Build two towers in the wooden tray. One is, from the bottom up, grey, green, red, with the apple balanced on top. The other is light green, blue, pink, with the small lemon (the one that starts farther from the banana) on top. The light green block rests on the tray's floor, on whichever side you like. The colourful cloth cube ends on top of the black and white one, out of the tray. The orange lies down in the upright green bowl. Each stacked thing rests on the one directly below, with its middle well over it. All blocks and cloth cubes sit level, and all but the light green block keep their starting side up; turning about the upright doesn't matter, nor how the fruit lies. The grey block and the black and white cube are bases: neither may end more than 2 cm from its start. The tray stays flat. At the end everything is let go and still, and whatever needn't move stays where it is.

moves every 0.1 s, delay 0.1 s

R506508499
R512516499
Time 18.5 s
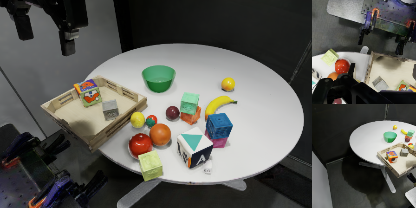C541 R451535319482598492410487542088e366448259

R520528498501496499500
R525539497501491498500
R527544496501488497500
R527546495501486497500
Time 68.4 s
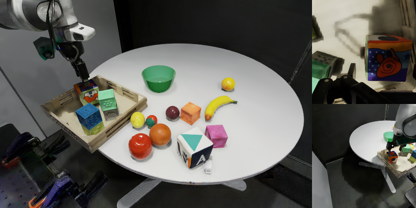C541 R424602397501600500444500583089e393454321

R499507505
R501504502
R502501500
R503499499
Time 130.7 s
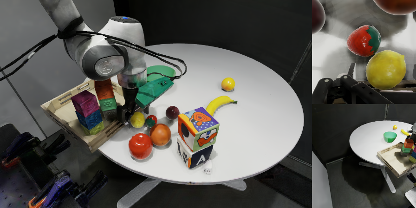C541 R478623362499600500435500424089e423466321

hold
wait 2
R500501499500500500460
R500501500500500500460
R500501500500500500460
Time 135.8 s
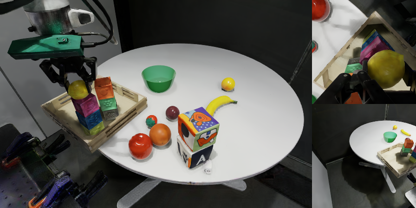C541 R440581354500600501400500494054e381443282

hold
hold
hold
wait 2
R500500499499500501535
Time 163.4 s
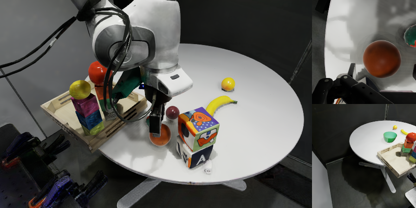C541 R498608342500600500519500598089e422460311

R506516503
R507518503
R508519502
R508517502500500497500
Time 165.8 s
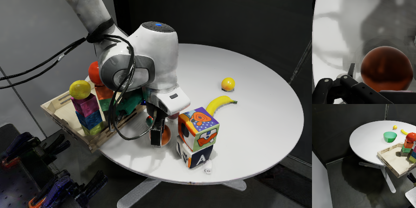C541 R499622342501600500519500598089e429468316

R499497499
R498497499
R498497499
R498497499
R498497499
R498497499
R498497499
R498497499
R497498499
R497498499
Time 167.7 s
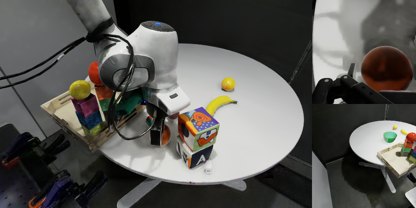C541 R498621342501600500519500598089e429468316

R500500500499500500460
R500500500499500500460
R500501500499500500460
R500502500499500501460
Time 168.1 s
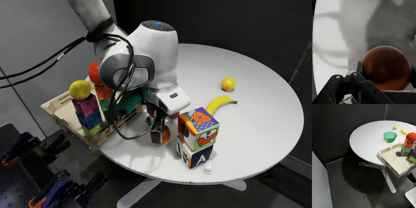C541 R498621342501600500519500598069e429468316

R500502500499500500460
R496492500499499502460
R492482501498499503490
R494465510498496502490
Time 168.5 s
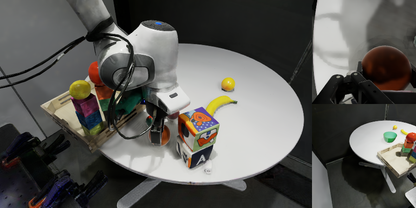C541 R497621342499600500519500598068e428467316

R498450518499493500490
R501442532500488499490
R503440542500484499490
R505450545500484499490
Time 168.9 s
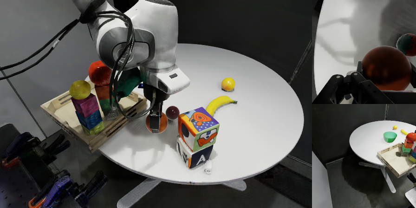C541 R496609349498600499510501599068e422462314

R506462545500484498490
R507472542500484498490
R508480543499484498490
R509484544499485499490
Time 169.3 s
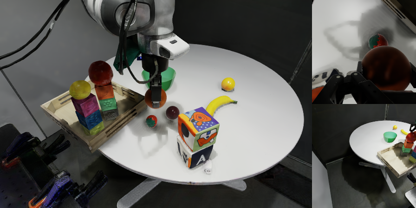C541 R495596362498600500495500600068e417458314

R510485546499485499490
R512490549500485498490
R513495550499484498490
R513499551499485498490
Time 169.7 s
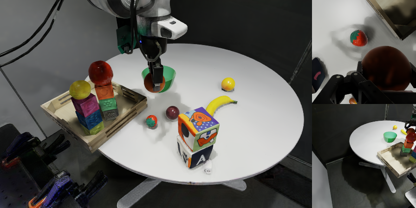C541 R495590375499600501481499598068e416459316

R513504552499485498490
R514507554499485499490
R514510553499485499490
R515514553499484499490
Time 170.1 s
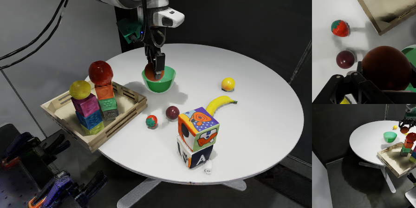C541 R495588389499600501467499594068e418463321

R515519553499484498490
R514522552499485498490
R514529550499485499490
R514535547499485499490
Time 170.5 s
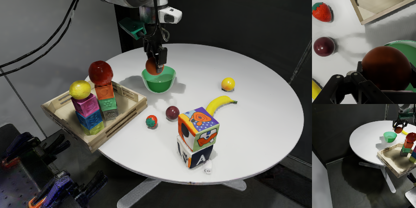C541 R495591403499600501454499589068e421470328

R514539544499485499490
R514545535499487499490
R514547528499490499490
R514545521500492499490
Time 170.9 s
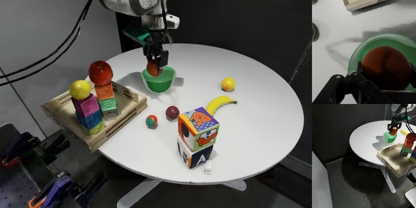C541 R495600414499600500442499582068e425479335

R513540517500494498490
R513528514501496498490
R512523512501497497490
R512520511502498497490
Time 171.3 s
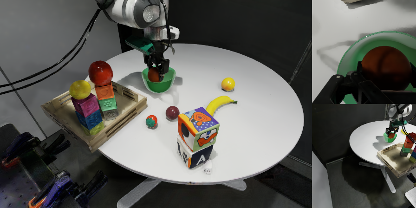C541 R496610416498600498438500579068e427487339

R511520510502498497490
R510520509502499498490
R510520508502499498490
R510519508502499498490
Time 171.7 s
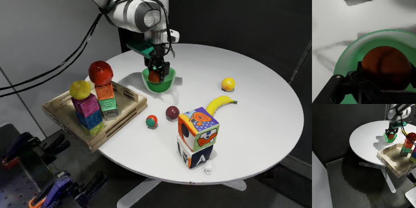C541 R496613417498600498438500578068e428490340

R510519508502499498490
R510518508502499498490
R510515508502499498490
R510513508502499497490
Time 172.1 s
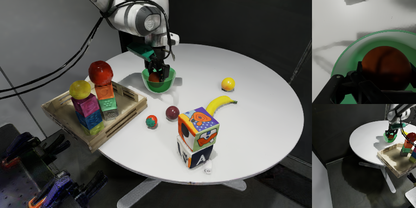C541 R496616417498600498438500578068e429492340

R510510508502499497490
R509509507502499497490
R509508507502499498490
R509508507502499498490
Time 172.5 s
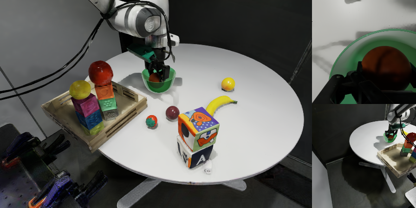C541 R496617417498600498438500578068e429493341

R508508506
R506507504
R504504502
R502501500
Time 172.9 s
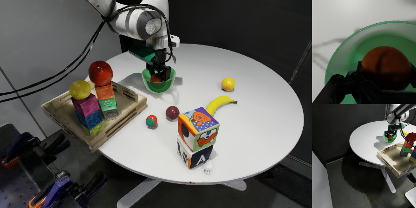C541 R498619419500600499437501577068e429495341

R501498499
R500497499
R498498499
R497498499
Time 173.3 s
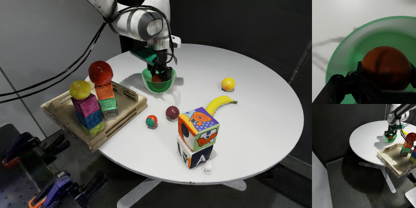C541 R499619419500600500437500578068e430495341

R497499498
R498499498
R498499498
R498499498
R498499498
R498499497
R498499497
R498499497
R498499498
R499498498
R499498498
R499498498
R499498499
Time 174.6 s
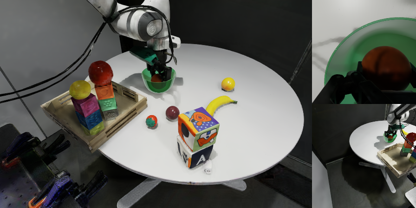C541 R499619419500600500437500578068e430495341

hold
hold
hold
hold
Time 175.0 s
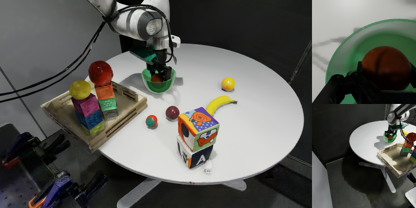C541 R498619419500600500437500578068e430495341

hold
R500501500500500500514
R500501500500500500512
R500501500500500500512
R501501500500500500505
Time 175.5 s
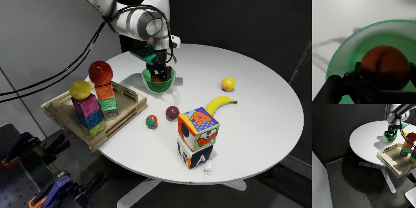C541 R498619419500600500437500578077e430494341

R499491499499500501500
R498481497498500502500
R498464497
R499450499
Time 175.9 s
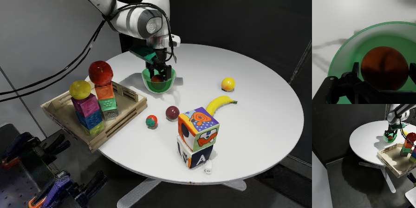C541 R498617418499600499437500578080e430493340

R500440500
R499435499
R498436498499500500509
R498438497499500500509
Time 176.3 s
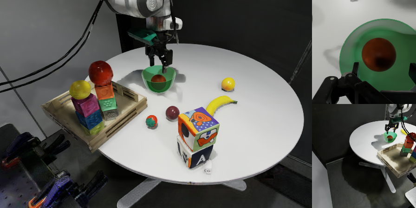C541 R498599419498600499437500578080e427486337

R498459497499500500508
R498479497
R499496498
R500505498
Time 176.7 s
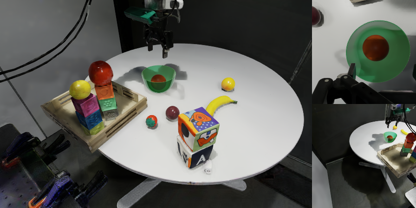C541 R498585418498600498437500577089e424479335

R501506499
R502504500
R502502502
R502502503
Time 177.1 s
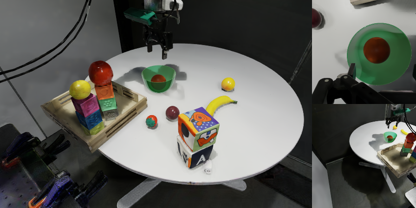C541 R497586417498600497437501577089e424479335

R502502503
R502502503
R502502503
R502502503
R502501503
R502501502
R502500502
R501500502
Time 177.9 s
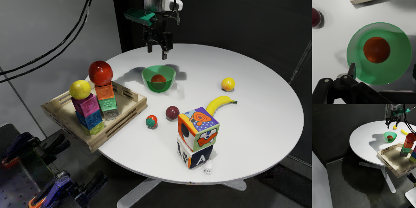C541 R498587418498600497437501577089e424479335

hold
hold
hold
hold
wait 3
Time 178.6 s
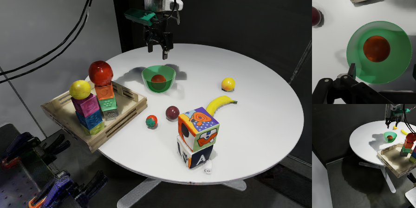C541 R498587418499600498437501577089e424479335

hold
hold
hold
hold
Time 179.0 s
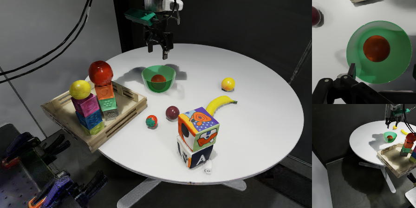C541 R498587418499600498437501577089e424479335

hold
hold
hold
hold
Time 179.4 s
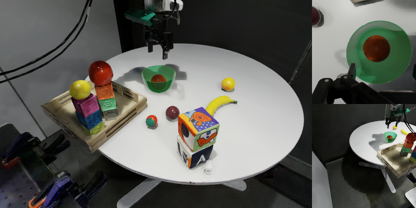C541 R498587418499600498437501577089e424479335

done
